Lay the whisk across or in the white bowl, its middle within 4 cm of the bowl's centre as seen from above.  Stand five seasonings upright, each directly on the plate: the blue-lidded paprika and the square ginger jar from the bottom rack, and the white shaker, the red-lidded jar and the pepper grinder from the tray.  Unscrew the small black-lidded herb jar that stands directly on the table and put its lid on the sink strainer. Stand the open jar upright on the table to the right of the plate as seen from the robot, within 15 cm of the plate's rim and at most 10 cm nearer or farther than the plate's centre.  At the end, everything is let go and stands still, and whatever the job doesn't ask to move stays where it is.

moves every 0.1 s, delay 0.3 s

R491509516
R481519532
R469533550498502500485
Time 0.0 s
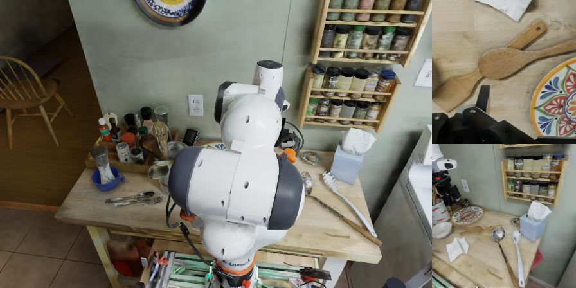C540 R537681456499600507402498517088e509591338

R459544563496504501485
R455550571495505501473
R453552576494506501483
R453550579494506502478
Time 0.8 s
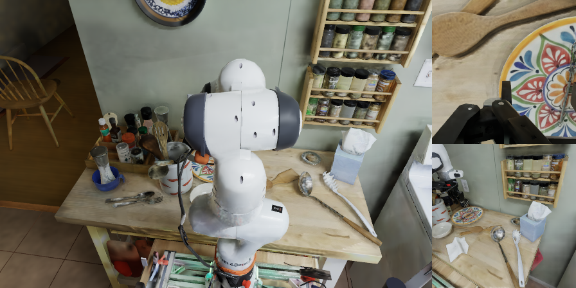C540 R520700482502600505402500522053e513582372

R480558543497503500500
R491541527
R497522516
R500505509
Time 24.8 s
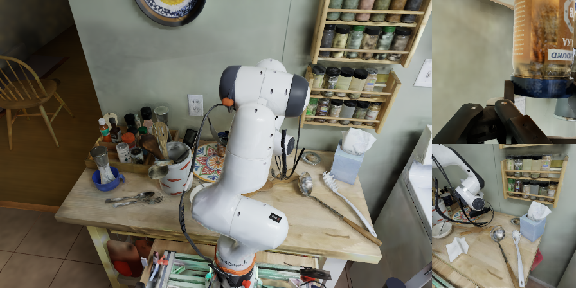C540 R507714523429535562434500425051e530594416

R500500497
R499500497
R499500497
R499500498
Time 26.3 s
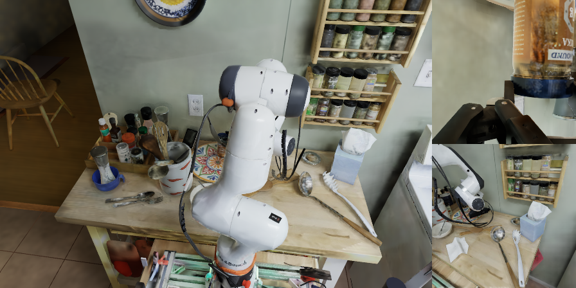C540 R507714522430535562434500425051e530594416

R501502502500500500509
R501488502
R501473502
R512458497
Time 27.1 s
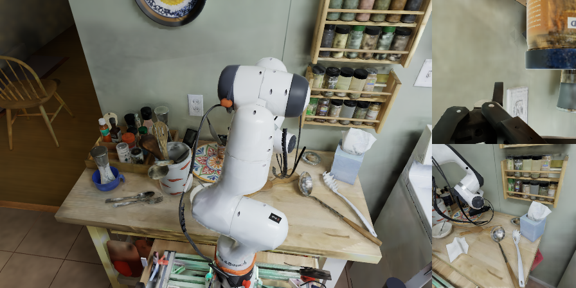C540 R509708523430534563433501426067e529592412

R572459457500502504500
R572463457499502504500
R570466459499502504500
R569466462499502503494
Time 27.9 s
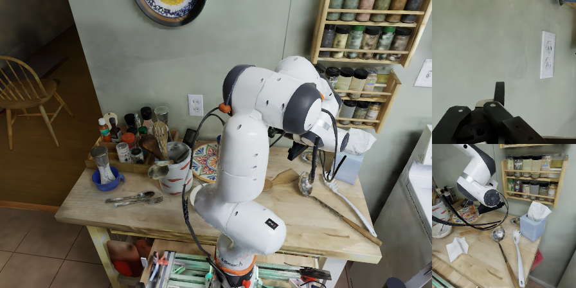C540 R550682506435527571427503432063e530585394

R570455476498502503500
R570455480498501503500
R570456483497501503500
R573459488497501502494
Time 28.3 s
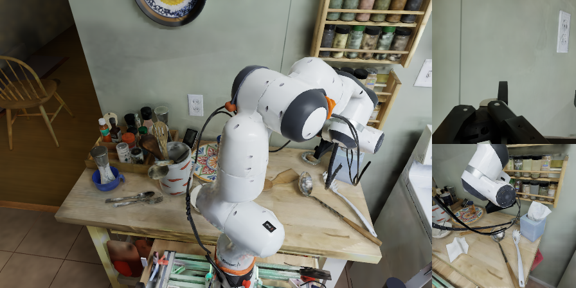C540 R570670498437524574424503435060e533585390

R575462491496501502494
R578466496496500502500
R581470501496500503500
R585476507496500503500
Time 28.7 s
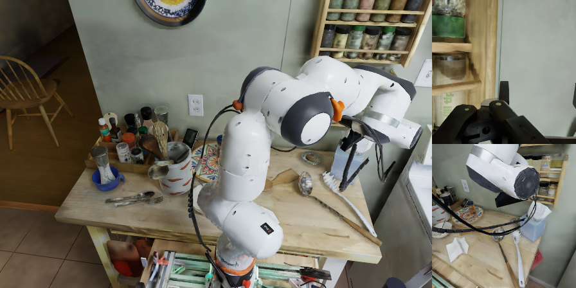C540 R593651492442519579420504440056e537586389

R589480512496501504500
R589487517496500504500
R588492519497500503500
R582497522496499503500
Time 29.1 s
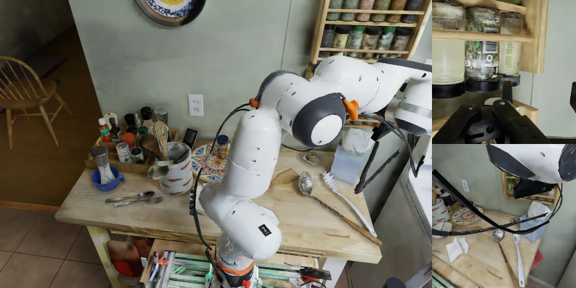C540 R616638490445518582417504444054e547590393

R575501523496498503500
R564505526496497503500
R554507528496497502500
R533511531496496501500
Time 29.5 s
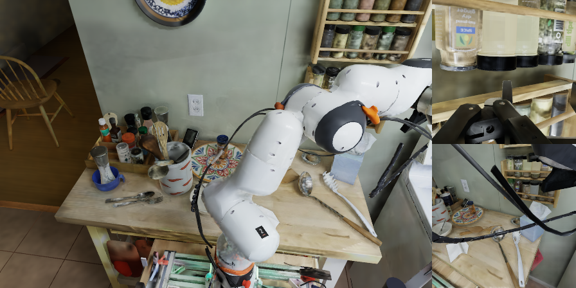C540 R640631493449516585415503448054e563602399

R514513533496496501500
R503513526496496501500
R499511519496497501500
R500509512496498501500
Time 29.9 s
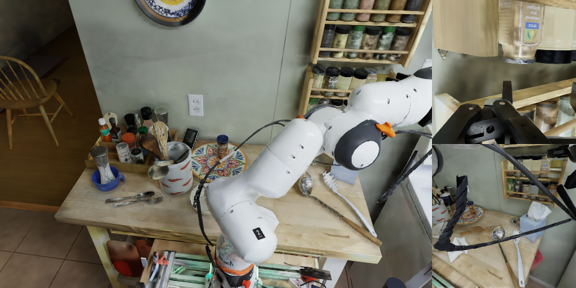C540 R655630500450515585414503449054e577617402

R500509508496499502500
R500509507496499502500
R500510506496499502500
R500510506497499502500
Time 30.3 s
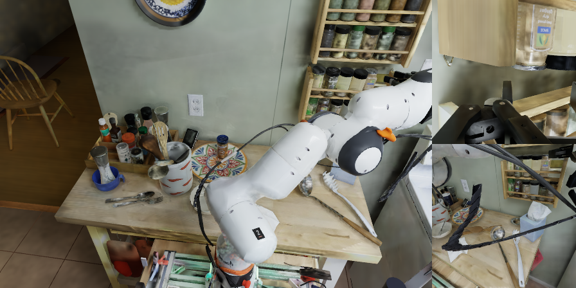C540 R655630504448516584415503447054e580623404

R500508504
R499505503
R498501501
R498499500
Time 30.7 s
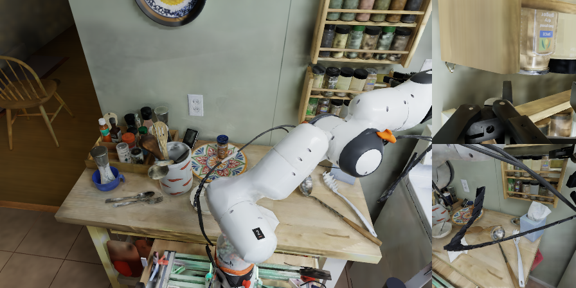C540 R656632505447516583416501446054e581625404

R498498499
R498499499
hold
hold
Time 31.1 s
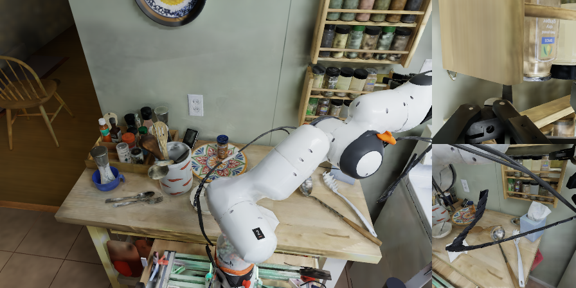C540 R656633506447517583416500446054e582627405

hold
R493502511
R486503523
R482504529
R483504531
R485502527
R488501522500503499500
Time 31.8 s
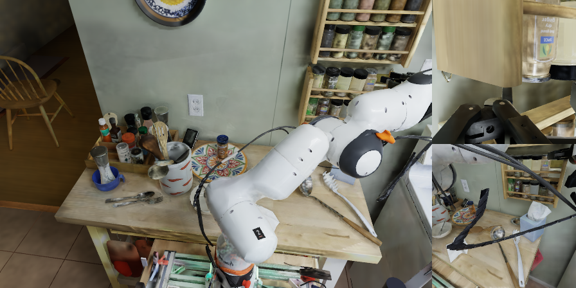C540 R654633508445517582417500445054e581627406

R493500513500503499500
R497500506500503498500
R500500501500503498460
R501500500500503498460
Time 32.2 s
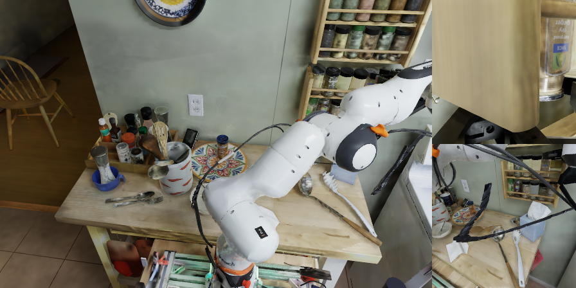C540 R649634517445517581417499444054e579626409

R500501500500502498460
R500502500500502498460
R500502500500502498461
R500502501500502499461
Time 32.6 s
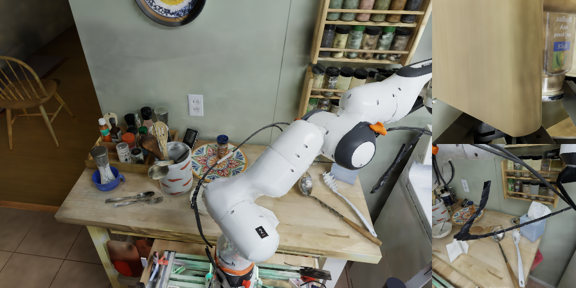C540 R648634518445517582417498445040e578624410

R499502501500501499461
R499502500
hold
R500502500
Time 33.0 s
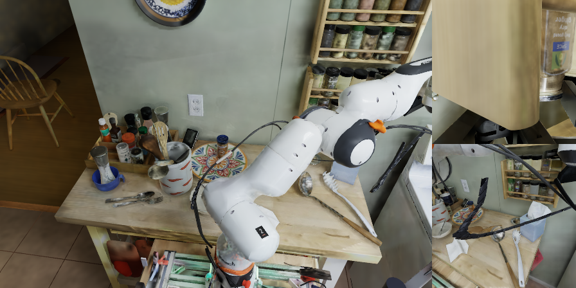C540 R648634518447518583416500446039e577622410

R501502500
R501502501
R506499494502504500490
R512496487503508500490
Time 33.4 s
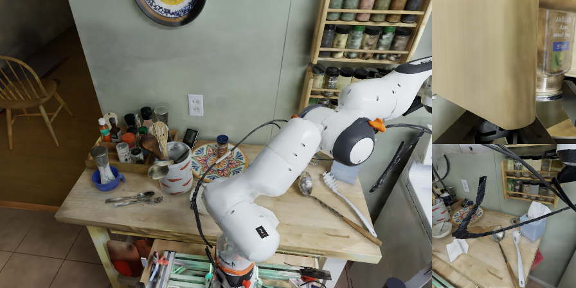C540 R648634517447518583415500447039e576621409

R511496487503508500490
R508495489502506500490
R505495492502503500490
R503495495
R503495497
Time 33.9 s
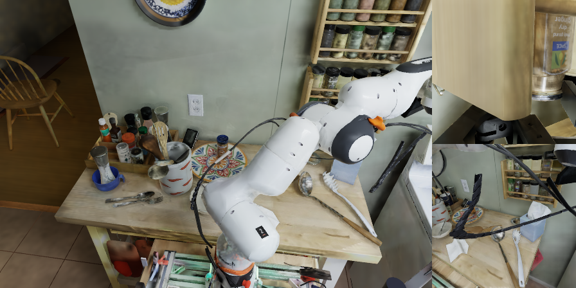C540 R650634516451517586413501450039e574618408

R503495497
R503495498
R503495498
R502495499
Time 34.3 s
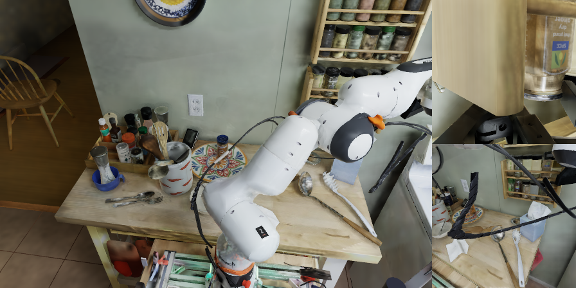C540 R650634515452517586413502452039e573616408

R501495500
R500495501
R500496501
R500497501
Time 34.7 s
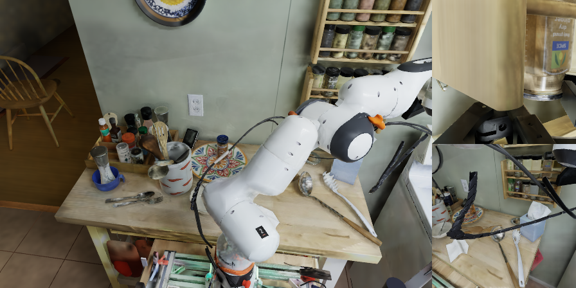C540 R651634514453517587412502452039e573616407

R500498501
hold
hold
hold
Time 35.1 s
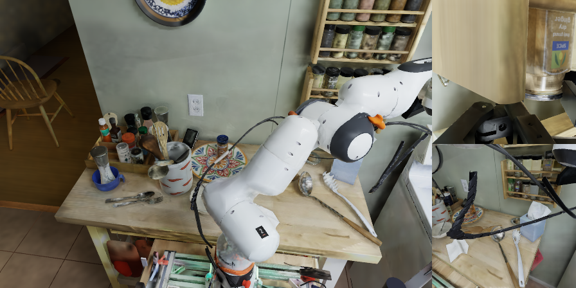C540 R651633514453516587412502452039e573616407

R500497497507503500490
R501494493514505499490
R501493487521507499490
R499493482525508499490
R496492478528509500490
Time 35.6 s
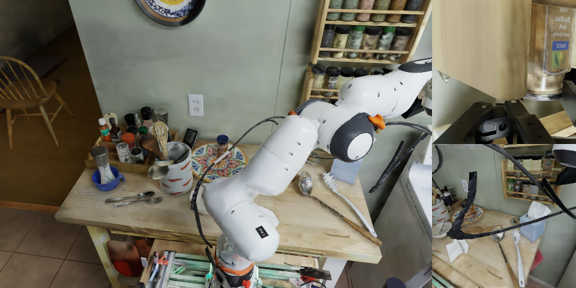C540 R651632514454513588412504453039e573615407

R493490476529508500490
R489482472528505500490
R488476468527502499490
R489472464518500499490
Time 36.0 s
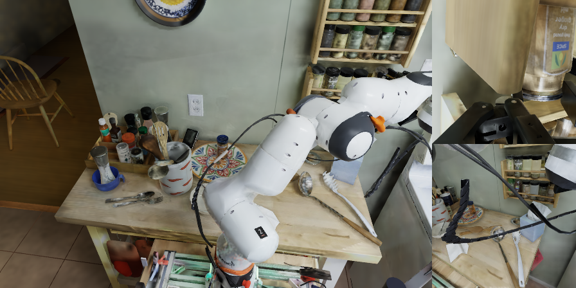C540 R653630510461492592409516463039e571611404

R491471461509499499490
R491471458502499499490
R490470457499498499490
R478482457496496499490
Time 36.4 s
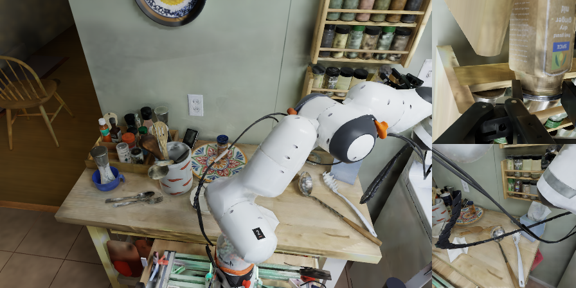C540 R652626502464471589408524470039e570608401

R467495458493493499490
R449516467489490499490
R435532474487487499490
R424545485486486498490
